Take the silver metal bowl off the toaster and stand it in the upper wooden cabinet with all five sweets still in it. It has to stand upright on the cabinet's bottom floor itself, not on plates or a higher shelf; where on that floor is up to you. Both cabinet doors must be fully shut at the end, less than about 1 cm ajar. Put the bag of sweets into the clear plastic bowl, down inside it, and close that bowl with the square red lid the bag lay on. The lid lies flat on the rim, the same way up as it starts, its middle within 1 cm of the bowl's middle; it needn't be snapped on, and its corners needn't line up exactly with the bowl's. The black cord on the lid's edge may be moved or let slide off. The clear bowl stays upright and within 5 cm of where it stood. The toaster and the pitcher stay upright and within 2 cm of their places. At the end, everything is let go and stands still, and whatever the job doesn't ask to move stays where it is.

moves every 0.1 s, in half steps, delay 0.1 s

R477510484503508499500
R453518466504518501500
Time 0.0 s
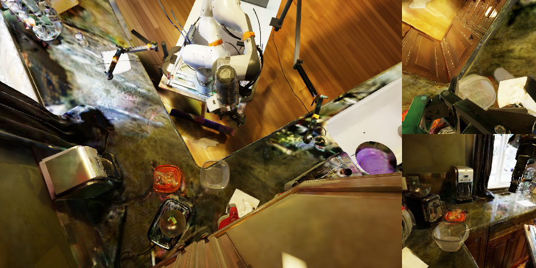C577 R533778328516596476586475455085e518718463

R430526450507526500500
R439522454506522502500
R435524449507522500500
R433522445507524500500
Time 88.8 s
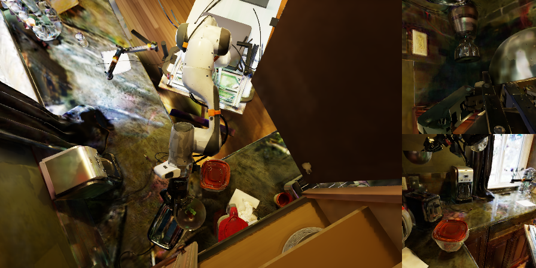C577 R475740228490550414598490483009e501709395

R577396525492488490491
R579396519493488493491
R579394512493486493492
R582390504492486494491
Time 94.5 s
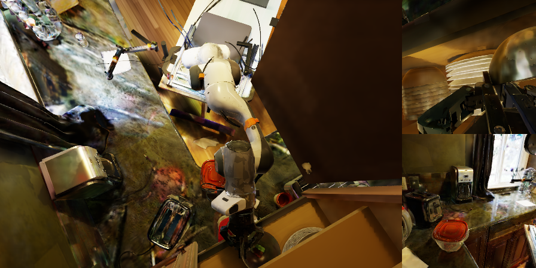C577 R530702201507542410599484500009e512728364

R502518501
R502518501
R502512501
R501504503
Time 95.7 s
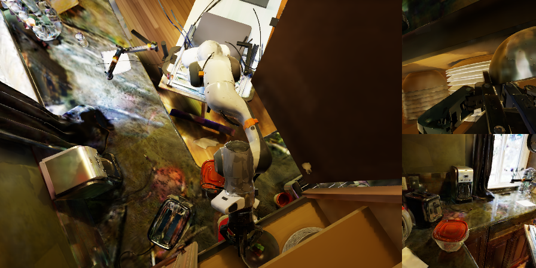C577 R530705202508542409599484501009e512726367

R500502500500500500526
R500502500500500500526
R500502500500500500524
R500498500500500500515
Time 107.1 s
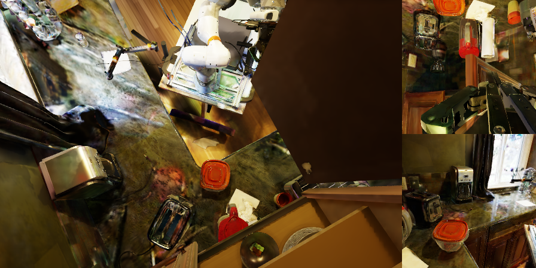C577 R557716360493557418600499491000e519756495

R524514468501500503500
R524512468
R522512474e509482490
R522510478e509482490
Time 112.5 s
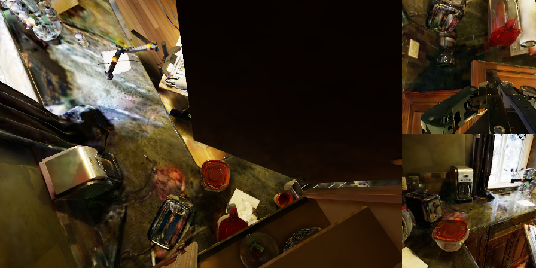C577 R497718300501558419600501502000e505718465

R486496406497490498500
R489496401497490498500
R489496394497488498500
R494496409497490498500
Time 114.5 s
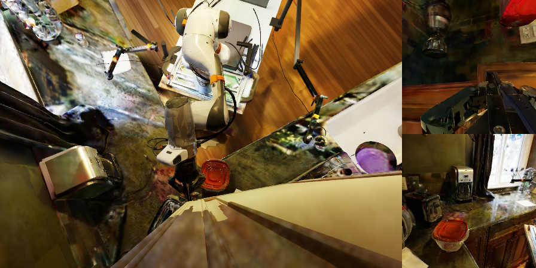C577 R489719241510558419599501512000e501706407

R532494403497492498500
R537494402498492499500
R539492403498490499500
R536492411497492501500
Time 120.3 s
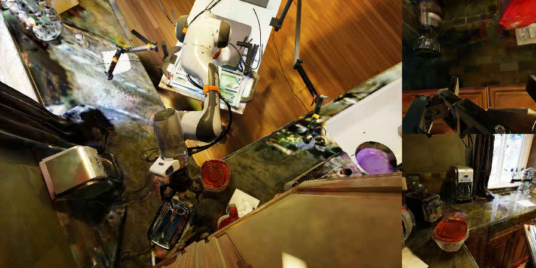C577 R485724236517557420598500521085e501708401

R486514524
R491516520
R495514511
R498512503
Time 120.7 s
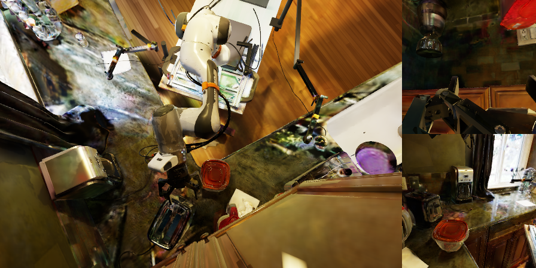C577 R484725239516557419598500520085e500707404

R499506497
R501502496
R501500496
R501498496
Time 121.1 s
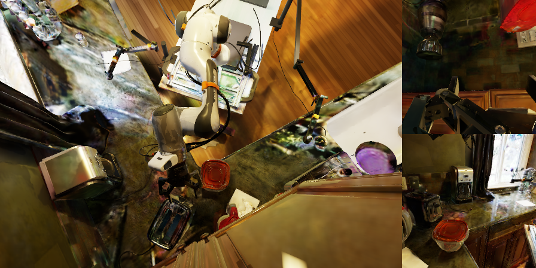C577 R483726240516557420598501520085e500707405

R502498494
R502498494
R502498494
R502498494
R502498494
R502498494
R502498494
R501498496
R499498494
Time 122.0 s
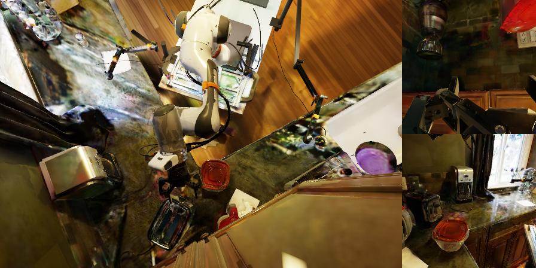C577 R484726239516558420598501520085e500707405

R499498497
hold
hold
hold
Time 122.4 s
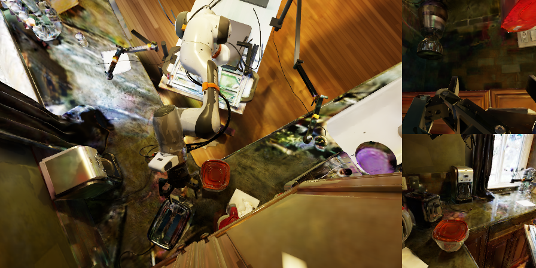C577 R484726239516557420598501520085e500707404

hold
hold
hold
hold
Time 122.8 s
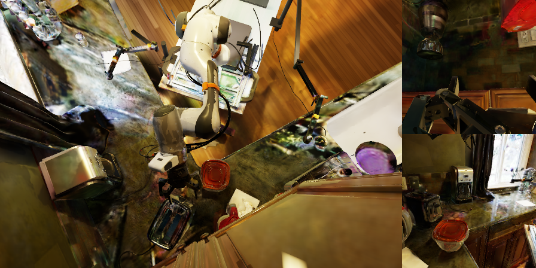C577 R484726239516557420598501519085e500707404

done
